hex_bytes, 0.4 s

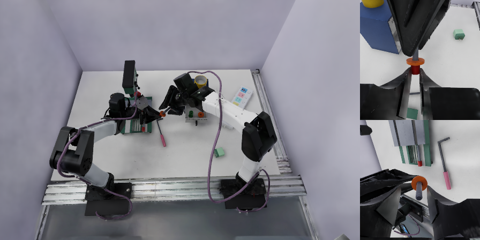R -59 757 506, -57 72 40, 76 65 -8, 47. L -97 789 493, 97 14 22, 22 0 -98, 16. Camera 954, 1 86 51, 100 -1 0

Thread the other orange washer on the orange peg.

80580880A7FF7F57ED771800800800800800800FFF
